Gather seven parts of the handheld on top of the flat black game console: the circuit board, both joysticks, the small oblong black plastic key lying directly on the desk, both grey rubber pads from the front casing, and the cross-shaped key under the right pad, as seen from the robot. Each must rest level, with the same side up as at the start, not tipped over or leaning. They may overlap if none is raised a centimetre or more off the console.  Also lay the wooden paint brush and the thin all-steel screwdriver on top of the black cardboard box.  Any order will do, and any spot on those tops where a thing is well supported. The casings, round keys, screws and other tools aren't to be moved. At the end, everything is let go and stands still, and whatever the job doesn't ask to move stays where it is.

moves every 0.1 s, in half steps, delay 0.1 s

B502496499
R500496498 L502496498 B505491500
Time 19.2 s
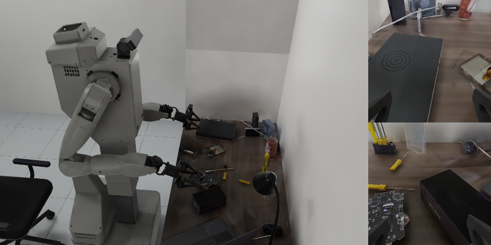C534 R514808567593535490489500401089e356798589 L525811691592538491490500401089e366797702 E500558

R500496498 L502496498 B507487500
R500496498 B509484500
L502496500 B510483500
L502496500 B510483500
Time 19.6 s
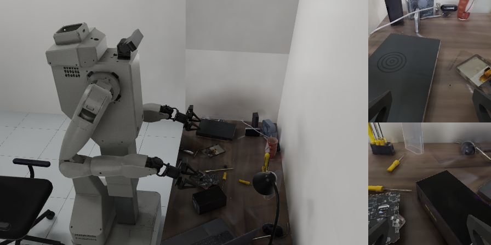C534 R515808564593535490489500401089e357798586 L526811688592538491490500401089e366797699 E500558

B510483500
B510482500
B510482500
B511482500
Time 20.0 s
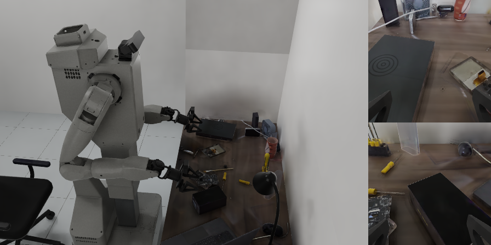C534 R517808560593535490489500401089e359798582 L528811684592538491490500401089e368797695 E500558

B511482500
B511483500
B510483500
B510483500
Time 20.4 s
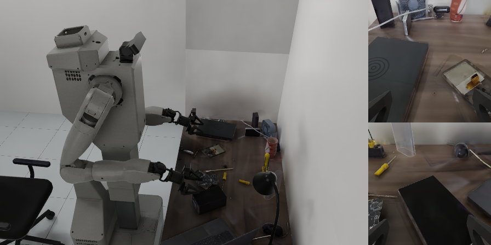C534 R519808555593535490489500401089e361798577 L530811679592538491490500401089e370797690 E500558

B510482500
B510482500
B510482500
B510482500
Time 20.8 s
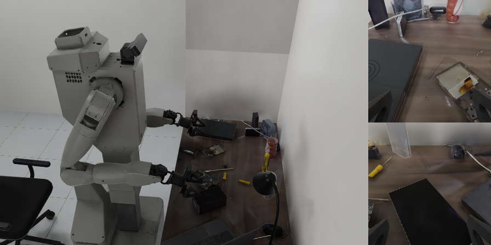C534 R521808550593535490489500401089e363798573 L532811674592538491490500401089e372797685 E500558

B511483500
B511483500
B511483500
B510482500
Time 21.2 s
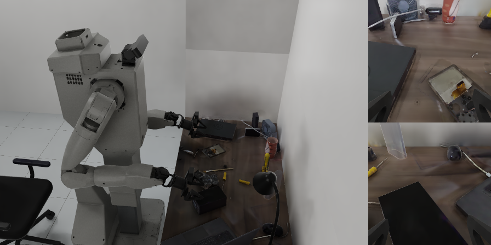C534 R523808546593535490489500401089e365798568 L534811670592538491490500401089e374797681 E500558

B510482500
B510482500
B510482500
B510483500
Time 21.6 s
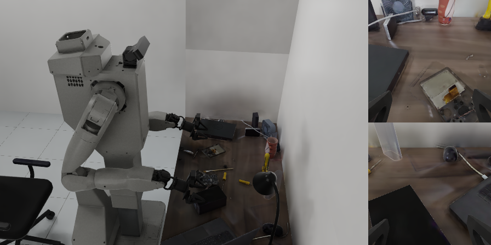C534 R524808541593535490489500401089e366798563 L536811665592538491490500401089e376797676 E500558

B510483500
B511483500
B511482500
B511482500
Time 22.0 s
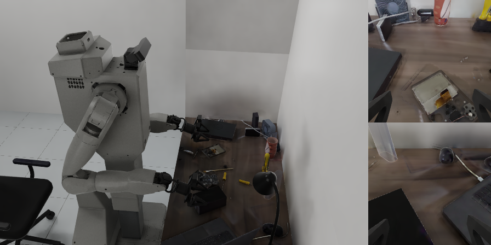C534 R526808536593535490489500401089e368798559 L538811660592538490490500401089e378797671 E500558

B510482500
B510482500
B510482500
B510483500
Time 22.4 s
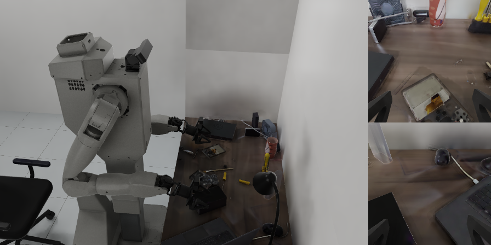C534 R528808531593535490489500401089e371798553 L540811655592538490490500401089e380797666 E500558

B511483500
B511483499
B511482500
B510482500
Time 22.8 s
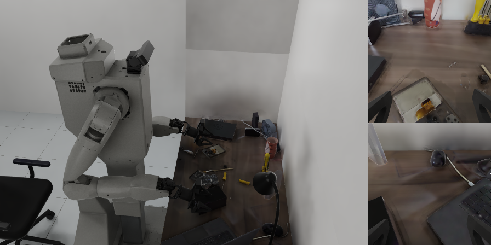C534 R530808526593535490489500401089e372798549 L542811650592538490490500401089e382797661 E500558

B510482500
B510482500
B510483500
B510483500
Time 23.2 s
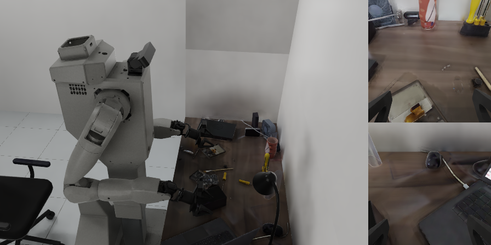C534 R532808522593535490489500401089e374798545 L543811646592538490490500401089e384797657 E500558

B510483500
B510482500
B511482500
B511482500
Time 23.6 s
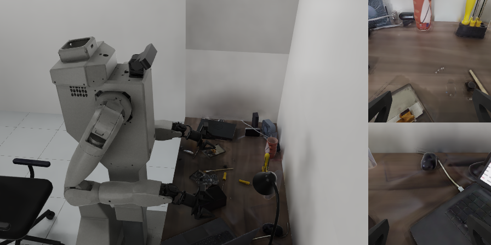C534 R534808518593535490489500401089e376798540 L545811642592538490490500401089e386797653 E500558

B511482500
B510482500
B510483500
B510483500
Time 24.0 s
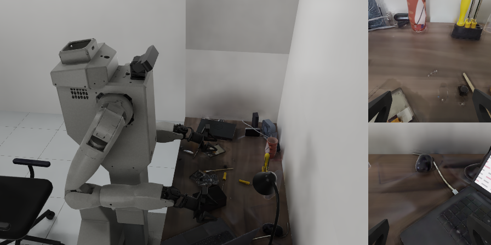C534 R536808513593535490489500401089e378798535 L547811637592538490490500401089e388797648 E500558

B510483500
B511482500
B511482500
B511482500
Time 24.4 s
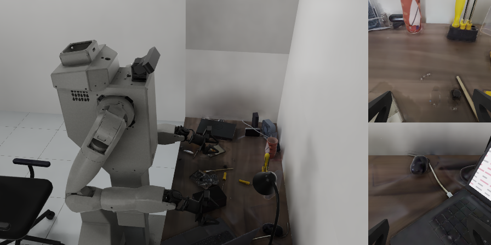C534 R538808508593535490489500401089e380798531 L549811632592538490490500401089e389797643 E500558

B510482500
B510483500
B510483500
B510483500
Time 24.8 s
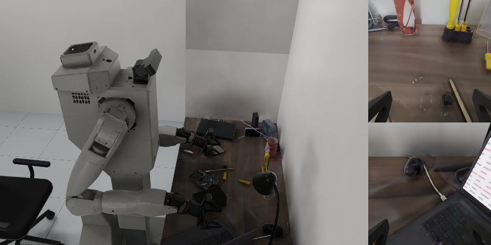C534 R540808504593535490489500401089e382798526 L551811628592538490490500401089e391797639 E500558

B510482500
B510482500
B511482500
B511482500
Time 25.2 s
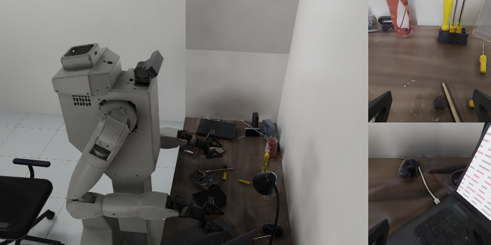C534 R542808499593535490489500401089e384798521 L553811623592538490490500401089e393797634 E500558

B511482500
B510482500
B510483500
B508487500
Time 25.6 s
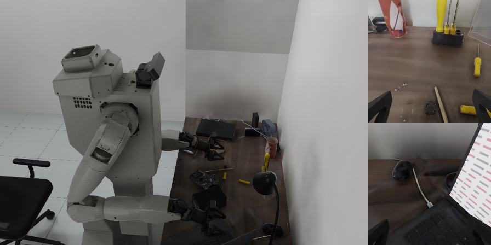C534 R544808494593535490489500401089e386798517 L555811618592538490490500401089e395797629 E500558

B505491500
B503495500
hold
hold
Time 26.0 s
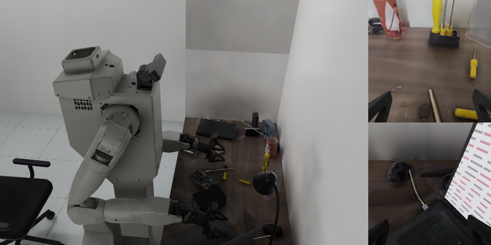C534 R545808492593535490489500401089e387798514 L556811616592538490490500401089e396797627 E500558

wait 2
L502500498e502500500
L503496494500502498500e504502502
L507490487500504498500e506502503
L512484479502506496500e513504507
L517476472501508492500e517506510
L521470468501510490500e521508512
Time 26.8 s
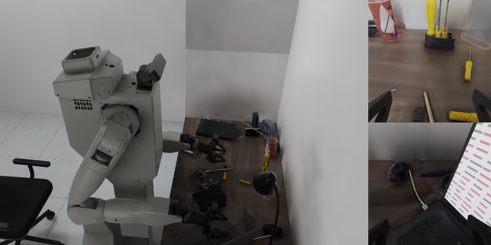C534 R545808492593535490489500401089e387798514 L557809612592537488487499401089e397797627 E500558

L522466463501512490500e526510513
L524462457503514490500e530510515
L525456451503516488500e534512518
L526450447502518486500e536512520
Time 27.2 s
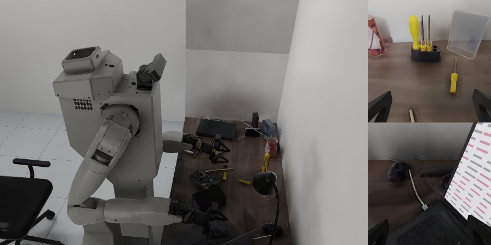C534 R545808492593535490489500401089e387798514 L561803604593531480478501402089e402799630 E500558

L526446441502518484500e541512522
L524444439504520483500e543512524
L519442434504522483500e545510525
L517438432506522481500e549510527
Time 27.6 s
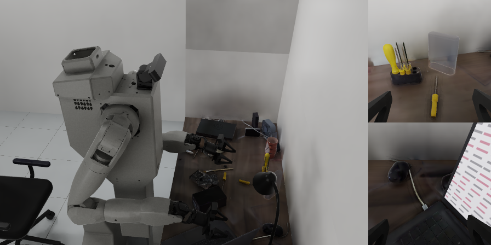C534 R545808492593535490489500401089e387798514 L565794591592522467465505406089e409801633 E500558

L514436426506524479500e551510529
L510436424506526479500e556508530
L504438425508526479500e558506532
L498438424510526479500e560504534
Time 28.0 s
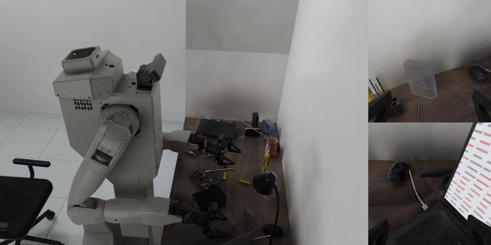C534 R545808492593535490489500401089e387798514 L566782575587512452450513414089e419803639 E500558

L491440420510528479500e562502533
L487442421510530477500e564500535
L484444423512530477500e568498537
L478450426514530476500e568494537
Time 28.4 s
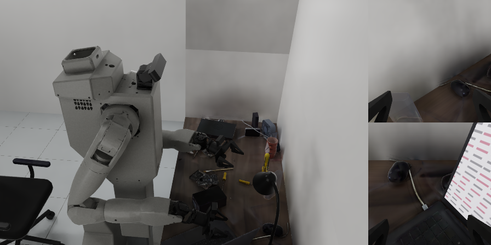C534 R545808492593535490489500401089e387798514 L563771558576504435437526427089e430803645 E500558

L472454429516530476500e569492539
L467460433516530476500e569488539
L463466436516530478500e571486541
L459474440518530478500e571482543
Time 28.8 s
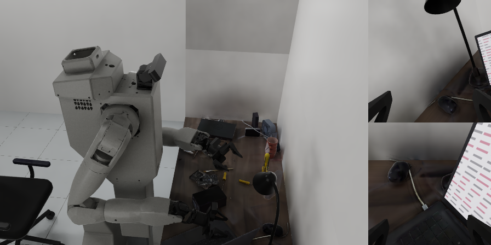C534 R545808492593535490489500401089e387798514 L556764543560501420428543446089e443802652 E500558

L456480446519530476500e571478543
L455488455521530476500e569474543
L453496459522530478500e569472543
L452504465522530478500e567468543
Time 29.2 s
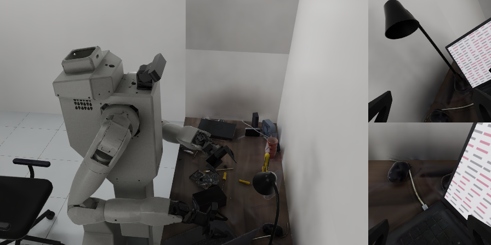C534 R545808492593535490489500401089e387798514 L545762531541505409425559469089e456798660 E500558

L453510473524530477500e565464545
L456518483526528479500e563460545
L459524490526528479500e561458546
L460530500526526479500e559454546
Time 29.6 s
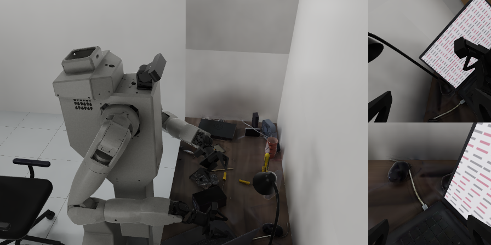C534 R545808492593535490489500401089e387798514 L534766526522516404430572496089e469791668 E500558

L465536508528526479500e555452546
L468542518528524479500e551448545
L474542523528522479500e549446545
L477548533530522481500e547444543
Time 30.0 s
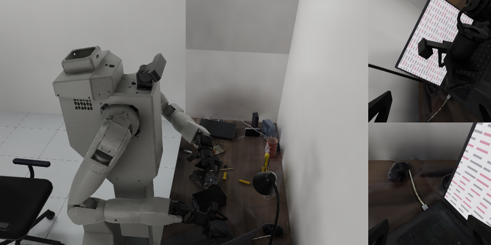C534 R545808492593535490489500401089e387798514 L525775527507532406442578523089e479783676 E500558

L484548540530522483500e543444542
L489548547530520483500e539442542
L494548553530518483500e535440542
L497548561531518485500e529440541
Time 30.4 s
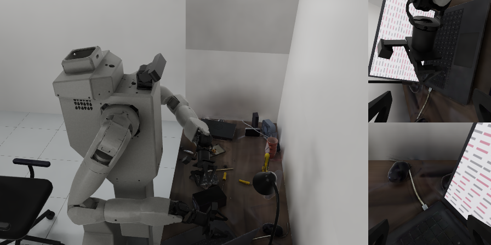C534 R545808492593535490489500401089e387798514 L519786535497552414456576548089e486772684 E500558

L503544566531516485500e525440542
L508544572531514485500e520438540
L508542576529514487500e516438538
L513538579529512487500e512440539
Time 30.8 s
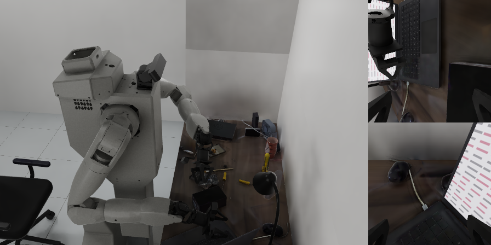C534 R545808492593535490489500401089e387798514 L518798550492571430471566570089e491760692 E500558

L517534581529512487500e510442535
L517530583529510489500e506442534
L517526585527508489500e502444534
L519524586527508489500e497446532
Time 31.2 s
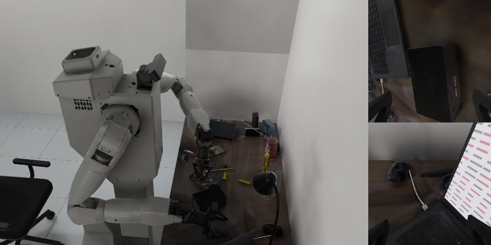C534 R545808492593535490489500401089e387798514 L519805564492583444480553582089e493750698 E500558

L519522586527508491500e495448531
L521518584525506491500e493450529
L521512584523506491500e489452529
L519510584523504491500e487454528
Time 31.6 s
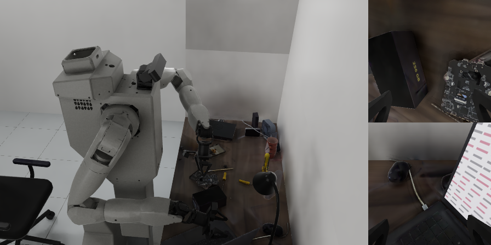C534 R545808492593535490489500401089e387798514 L522811583494593463489536592089e491740704 E500558

L517508581521504492500e487456526
L516504575521504494500e486460524
L518502572519502494500e484464522
L516500569517502494500e482466520
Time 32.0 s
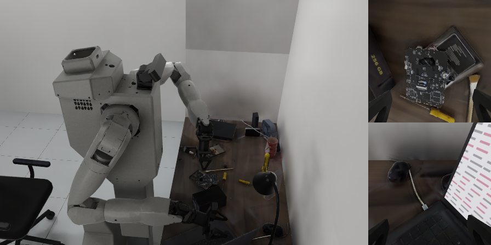C534 R545808492593535490489500401089e387798514 L523813597497597476492524597089e489733708 E500558

L511500567517502494500e482468520
L511498563516502496500e482472518
L510496557514502496500e484474516
L510498553514500496500e483476514
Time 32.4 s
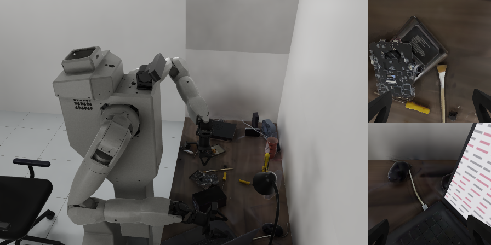C534 R545808492593535490489500401089e387798514 L525814610499599487494513599089e486728712 E500558

L509496549514500496500e485480512
L507494542510500497500e485482512
L506496538508502497500e485484510
L504498534508500497500e487486509
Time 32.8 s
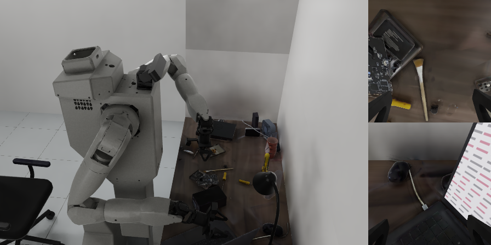C534 R545808492593535490489500401089e387798514 L526813619500600495495505600089e483724714 E500558

L505496528508500497500e491490507
L504496520e492492505
L504496514504500500500e494494503
L501498510e496496502
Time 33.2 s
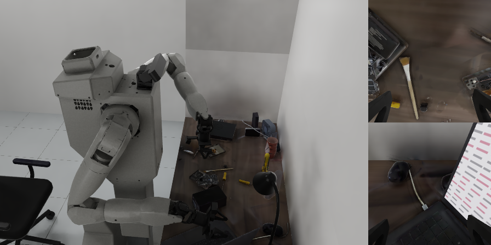C534 R545808492593535490489500401089e387798514 L526813624501600500495500600089e481722715 E500558

L500500504e498496502
hold
L502498502
hold
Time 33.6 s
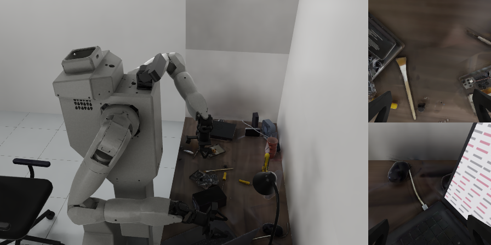C534 R545808492593535490489500401089e387798514 L526813624501600501495499600089e481722715 E500558

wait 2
Le504490500
Le512482499
L508494499e518468496
L514490496e521460492
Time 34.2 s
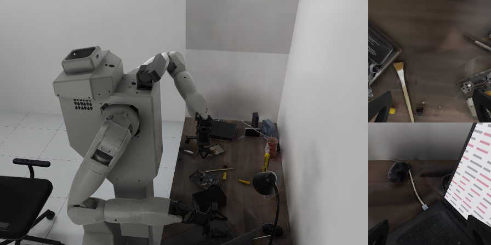C534 R545808492593535490489500401089e387798514 L525814625500600501495499600089e482720715 E500558

Re496446502 L506496497e521456490
R498496500e496430502 L492500501e519450488
R498492500e498428502 L486500504e517448488
R498494502e498428502 L494498503e515450488
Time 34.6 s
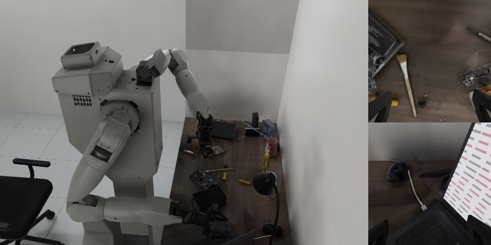C534 R545808491593535489489500401089e387792514 L526813624501600501495499600089e484715714 E500558

Le517456486
R498506502 Le515462486
R498504500 L494506501e513468489
L492510501e511474489
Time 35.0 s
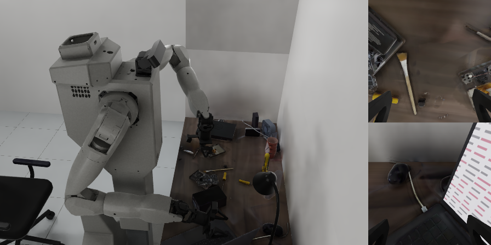C534 R545807491593535489489500401089e387783514 L527811625501600501495499600089e487708712 E500558

R500510500e504456502 L500512500e511478489
R500510500 L504506500e513476487
L496504498e509478491
Re506464501 L500506500e509480491
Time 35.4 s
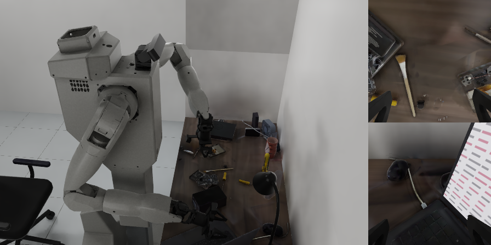C534 R544808491593536489489500401089e387776514 L527812625501600501495499600089e488705711 E500558

L500506502e509480489
R500504500 Le505482491
R500506502 L500504500e507484491
R498506500 L498504500e507482491
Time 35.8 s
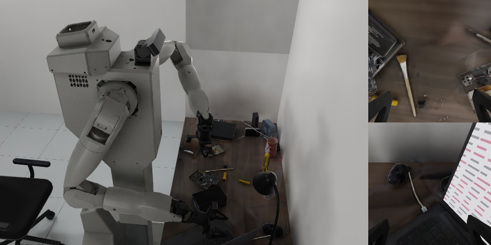C534 R545807491593535489489500401089e387772515 L527812625501600501495499600089e489702710 E500558

Le507484491
Le507484491
Le505486493
R500504500e506472499 L500506502e505486491
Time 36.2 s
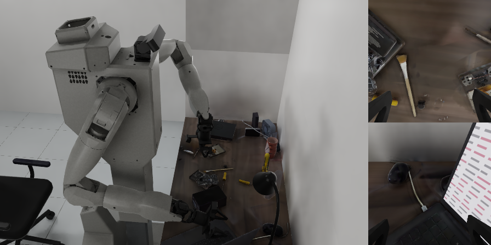C534 R545807491593535489489500401089e388768515 L527812625501600501495499600089e490700709 E500558

Le505484491
Le503484494
Re506472499 Le505484491
Le505484491
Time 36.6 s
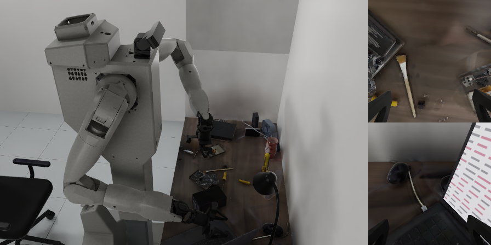C534 R545808491593535489489500401089e389765515 L527813625501600501495499600089e491698708 E500558

Le503486494
Re508476499 Le505486491
Le505486493
Le503488494
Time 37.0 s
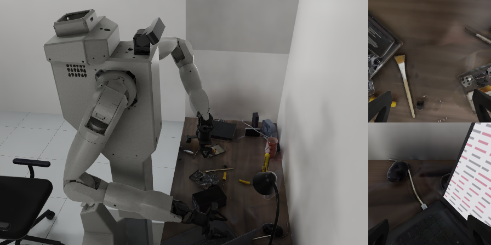C534 R544808491593536489489500401089e390762515 L527813625501600501495499600089e491696707 E500558

Le503488494
Re508476501 Le505486491
Le503484494
L500496500e504488496
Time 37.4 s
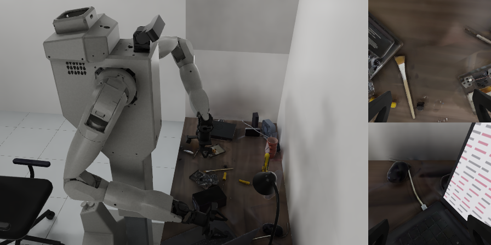C534 R544808491593535489489500401089e390760515 L527813625501600501495499600089e492695706 E500558

Le503488494
Re508478499 Le503488494
Le503486494
Le504490496
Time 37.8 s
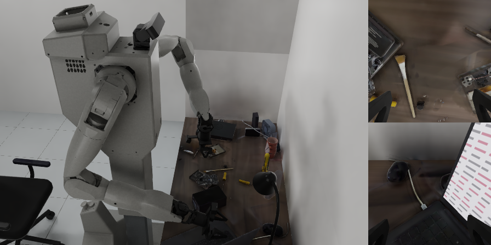C534 R544808491593536489489500401089e391758515 L527812625502600501495499600089e492694705 E500558

Le503490494
Re508480499 Le503490494
Le503488494
Le502490496
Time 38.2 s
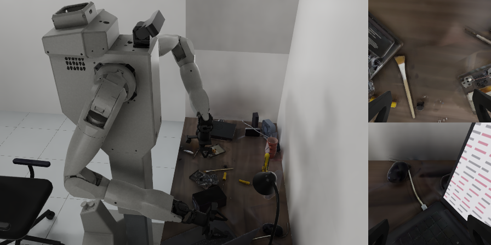C534 R544808491593535489489500401089e391756515 L527813625501600501495499600089e493693705 E500558

Le503490494
Le503490494
Re508478501 Le503488492
Le503488494
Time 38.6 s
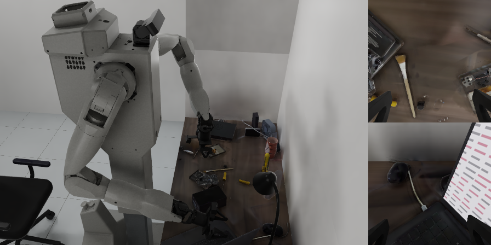C534 R544808491593535489489500401089e392755515 L527813625502600501495499600089e493692704 E500558

Le502490496
Le503490494
Re506482499 Le503490494
Re508482499
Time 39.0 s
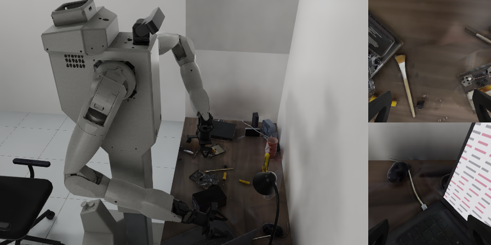C534 R544808491593535489489500401089e392753515 L527813625502600501495499600089e493692704 E500558

hold
hold
hold
hold
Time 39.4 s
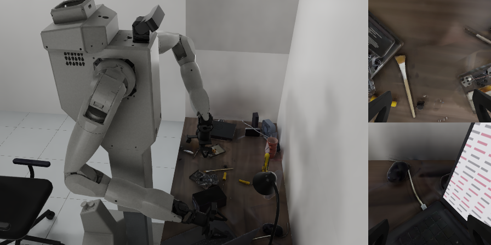C534 R544808491593535489489500401089e393752515 L527813625501600501495499600089e494691703 E500558

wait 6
L504488481
L506478463
L509480439e508532477
L509488421e509548469
L503498419
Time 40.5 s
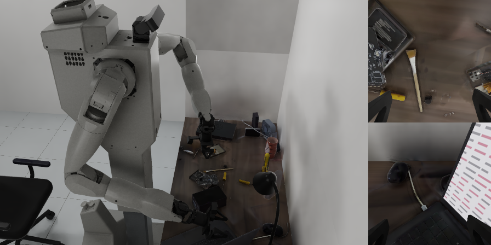C534 R545808491593535489489500401089e393752515 L531809618503600501494499600089e496694700 E500558

L484510423498504504500
L496504426e510552459
L514496426e503558455
L508506429e501558454
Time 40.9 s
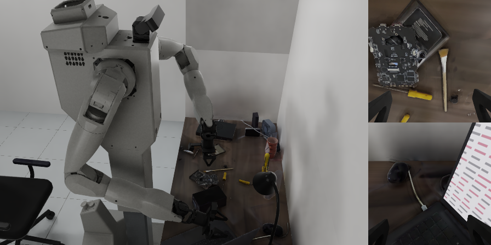C534 R545808491593535489489500401089e393752515 L532809603503600500495500600089e499703693 E500558

L483520439
L483520452501502506500
L498510464
L504510479e490528481
